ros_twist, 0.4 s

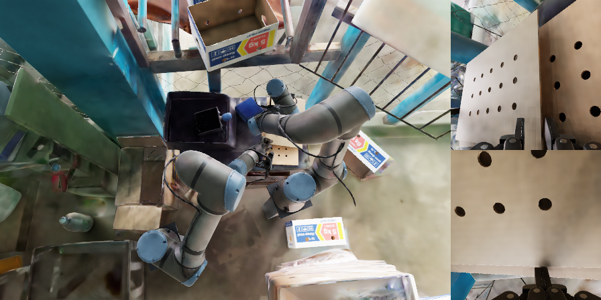R 470 -484 627, 20 -36 -91, 60 78 -18, 0. L 260 -318 634, 32 -73 -60, -60 33 -72, 23. Camera -101 50 2031, 28 -11 -95, -36 -93 0

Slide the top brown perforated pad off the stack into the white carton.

right_twist: {linear: {x: 0.000, y: 0.000, z: 0.000}, angular: {x: 0.00, y: 0.00, z: 0.00}}
right_gripper: {position: 0.000}
left_twist: {linear: {x: 0.019, y: -0.011, z: 0.031}, angular: {x: -0.10, y: -0.18, z: 0.00}}
left_gripper: {position: 0.024}
